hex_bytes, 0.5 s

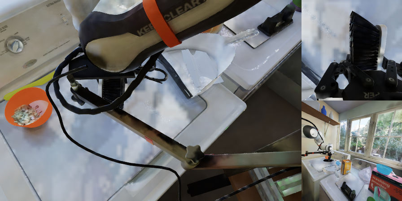R -111 490 318, 0 100 -2, -100 0 -4, 71. Camera 533, 0 89 46, 100 0 0

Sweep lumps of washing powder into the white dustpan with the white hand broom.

7FD8138597F580F81B9F8
